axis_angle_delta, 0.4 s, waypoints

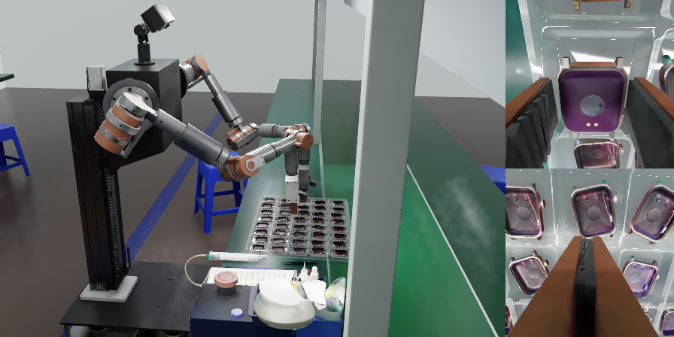R 490 -29 74, 7 1 -100, 0 -100 -1, 0. L 523 207 32, 1 0 -100, 0 -100 0, 37. Camera 517 -1776 874, -10 93 -34, 99 10 0

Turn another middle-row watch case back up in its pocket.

right position: 2.0 -0.5 -3.5; rotation: 0.00 -0.02 1.00 9.1
left position: -0.1 -0.2 1.5; rotation: -0.54 0.78 -0.33 0.4; gripper: 5.2
